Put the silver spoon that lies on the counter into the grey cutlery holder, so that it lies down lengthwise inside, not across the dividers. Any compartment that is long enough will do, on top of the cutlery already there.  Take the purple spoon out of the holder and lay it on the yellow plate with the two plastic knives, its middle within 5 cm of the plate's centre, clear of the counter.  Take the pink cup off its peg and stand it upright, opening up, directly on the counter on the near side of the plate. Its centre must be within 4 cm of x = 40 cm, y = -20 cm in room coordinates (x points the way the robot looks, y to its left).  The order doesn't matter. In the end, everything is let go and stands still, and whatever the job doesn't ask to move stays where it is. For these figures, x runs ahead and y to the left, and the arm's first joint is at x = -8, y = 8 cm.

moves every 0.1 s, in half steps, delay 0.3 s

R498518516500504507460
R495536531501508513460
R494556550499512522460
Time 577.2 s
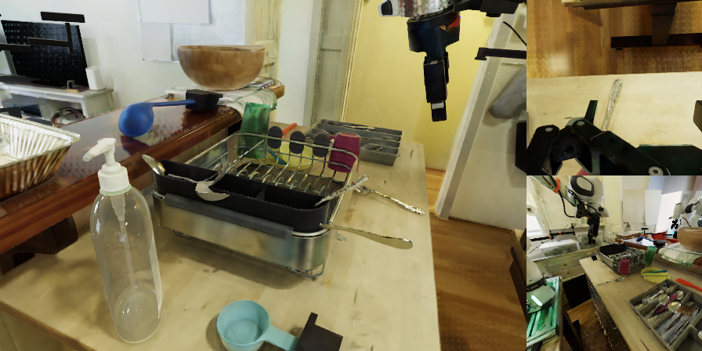C526 R581539389538592506459522411084e660441338

R496570561500516524462
R498570560497518525471
R497572559497518525481
R492572559497518528490
R491570557497516528500
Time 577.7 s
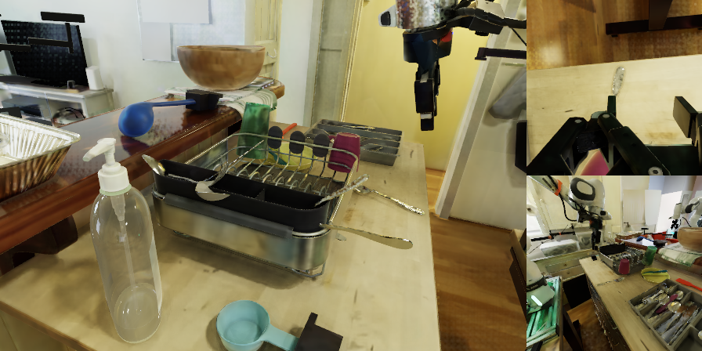C526 R580546396530595505453519414049e660441339

R491572557496516529500
R491576557496516529500
R492574556496514529500
R495576545498512523500
R496572534497508518500
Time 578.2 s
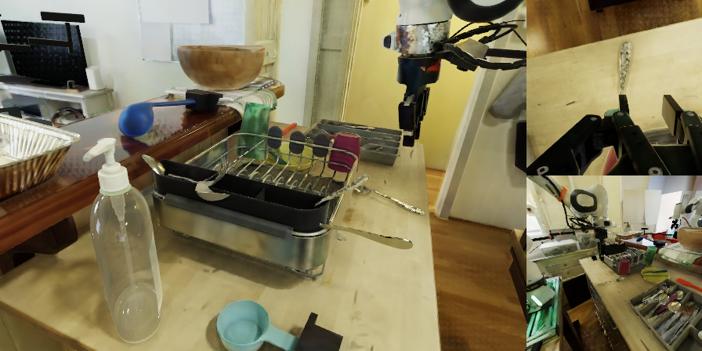C526 R579559407514599502441510420034e657441343

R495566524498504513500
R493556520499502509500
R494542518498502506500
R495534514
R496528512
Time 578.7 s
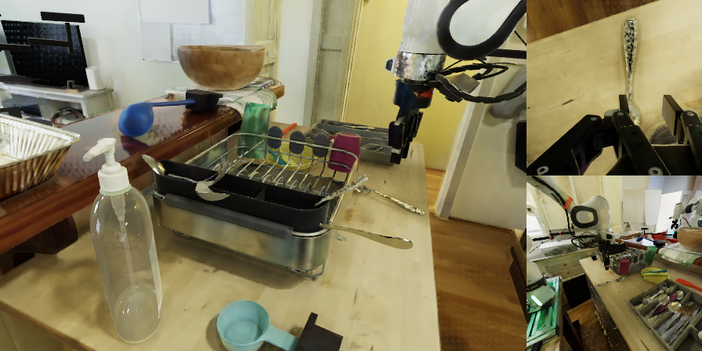C526 R578572413503600500435502424034e652441348

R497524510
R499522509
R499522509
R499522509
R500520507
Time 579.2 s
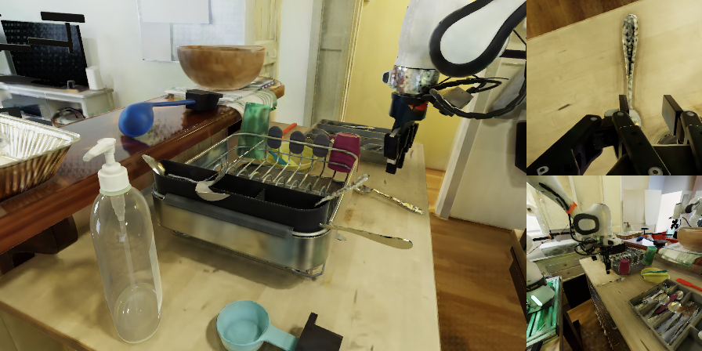C526 R578578415502600500434501425034e647442352

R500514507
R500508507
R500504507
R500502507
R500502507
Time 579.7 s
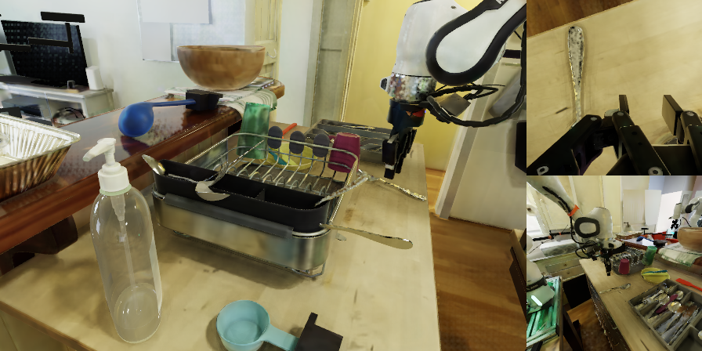C526 R577582415502600500434501425034e645443353

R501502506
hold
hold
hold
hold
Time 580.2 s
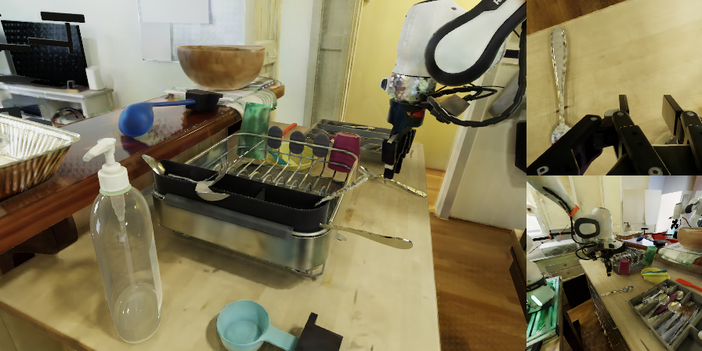C526 R577582416501600500435500424034e645443354

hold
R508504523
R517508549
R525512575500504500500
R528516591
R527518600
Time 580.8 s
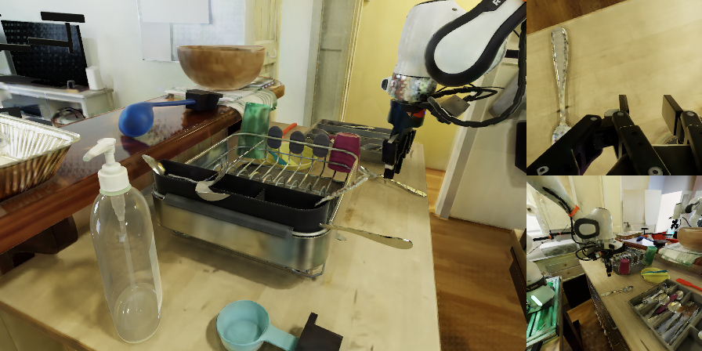C526 R578582417500600500435500424034e644443354

R512514575
R507528566501502498500
R504538557
R504544552
R505542551498502499500
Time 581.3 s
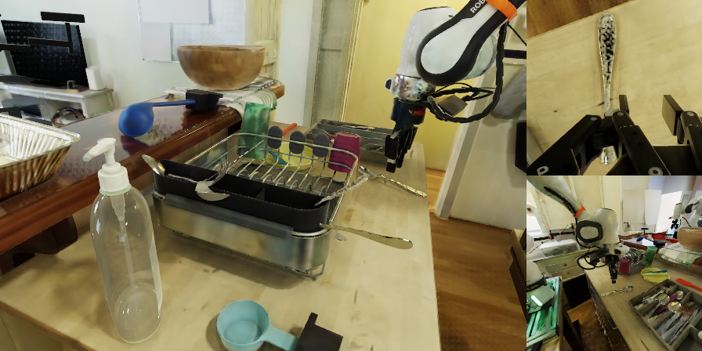C526 R585585431500600500433500426034e641444360

R501532543
R497528532
R492526521
R491524513
R490522510
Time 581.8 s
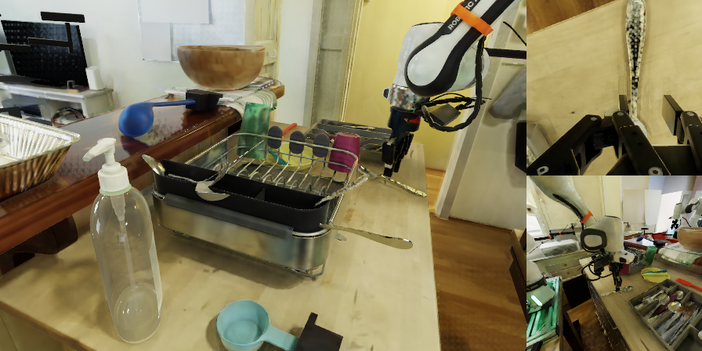C526 R587592438500600500432499427034e635447366

R490520510
R489518509
R489518509
R490514507
R488508506
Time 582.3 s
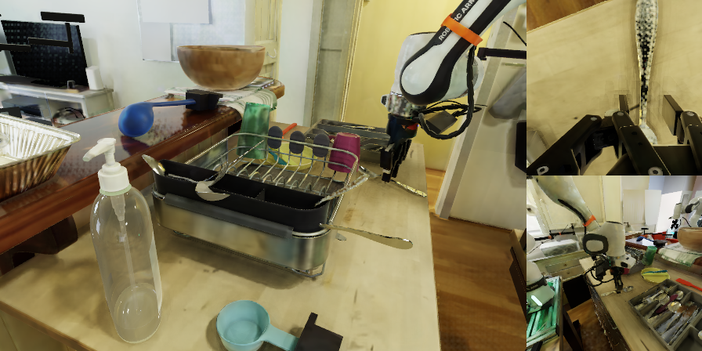C526 R587596439500600500432500427034e632449369

R488504506
R487500505
R487498505
R487498505
R489500505
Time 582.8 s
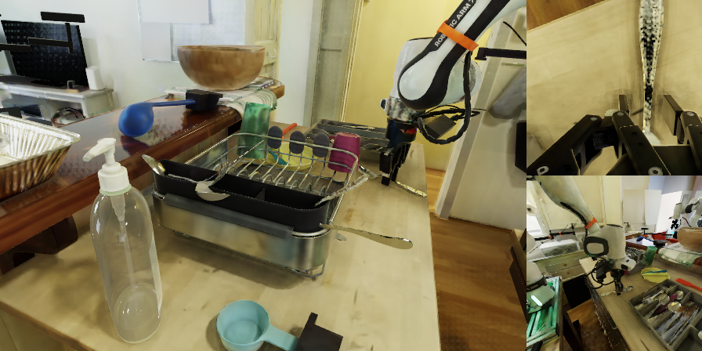C526 R588598440500600500432500427034e631450370

R493500503
hold
hold
hold
hold
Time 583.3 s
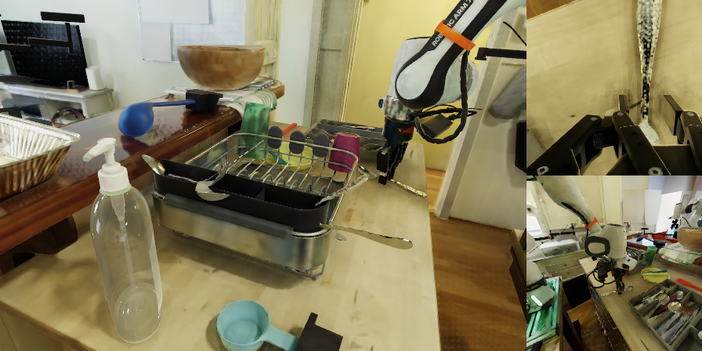C526 R586598440500600500432500426034e630451371

hold
hold
hold
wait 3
R501498498500500500466
R501498498500500500466
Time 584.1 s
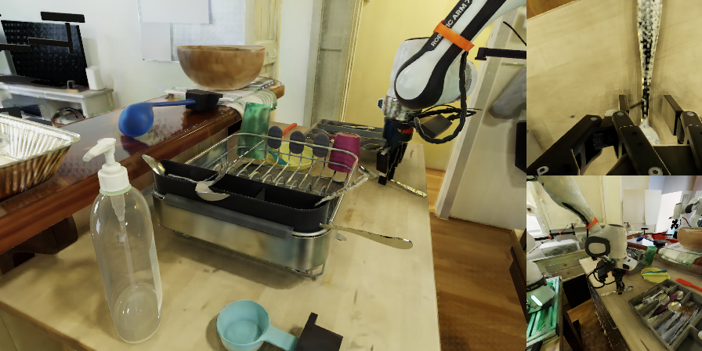C526 R586598440500600500432500426034e630451371

R500498500500500500470
R500498500500500500479
R500498500500500500488
R500498500500500500492
R500498500500500500492
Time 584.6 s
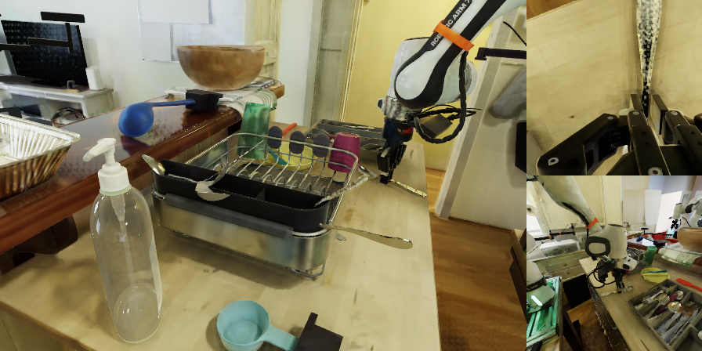C526 R586598440500600499432500426011e630451371

R500498500500500500492
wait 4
R501474498
R501450498
R502408501502496501492
R503376502503492500492
R506378536504484498492
R507394566504480498492
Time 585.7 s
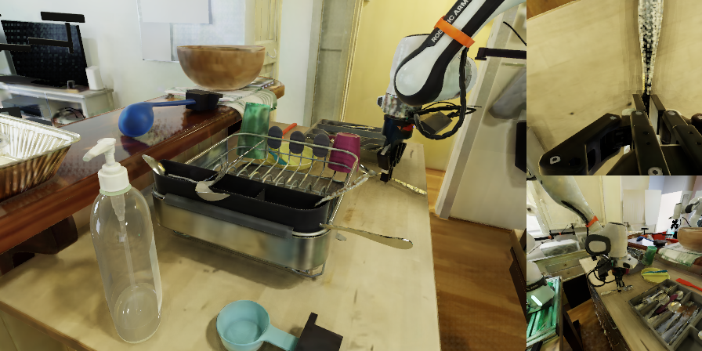C526 R585596440500600498432499426009e632450370

R506434591504478498492
R509470605502478497492
R505496607502480494492
R500510610499484494492
R491514612499486494492
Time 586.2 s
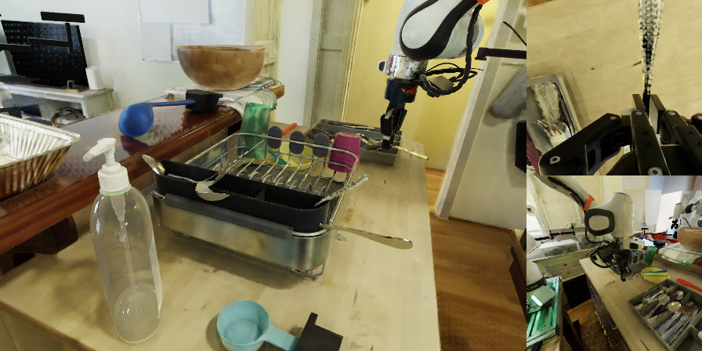C526 R584575448498600500439498421009e639446364

R488514612500488497492
R487512614500488497492
R487512614500488497492
R487510614500490497492
R487510614498490499492
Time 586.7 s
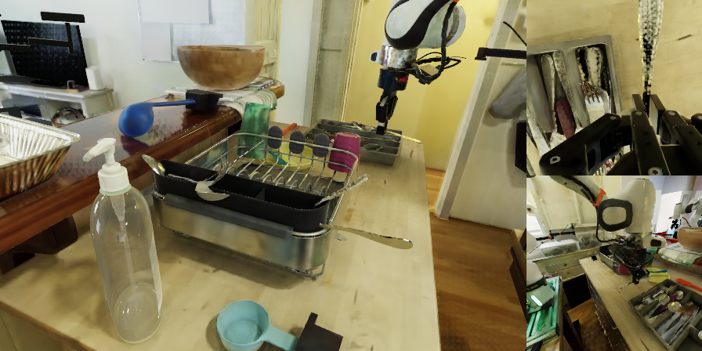C526 R585572466499600500445500416009e634450372

R484510614498488499492
R484510614498488499492
R484512612498488499492
R483514603500488500492
R481516592500488500492
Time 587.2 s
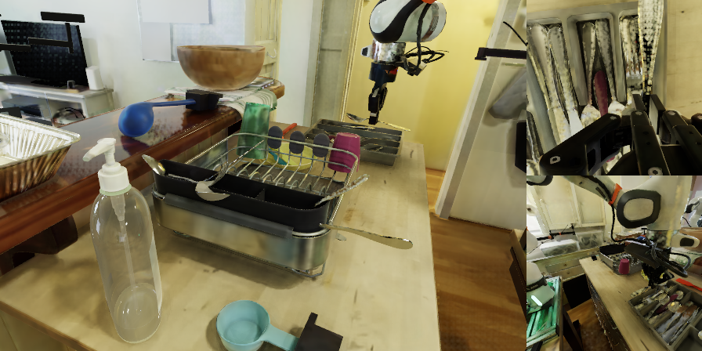C526 R585570483500600500450500413009e629457382

R481516578500490500492
R482516563500492500492
R484516553500492500492
R485516546500492500492
R486516539500494500492
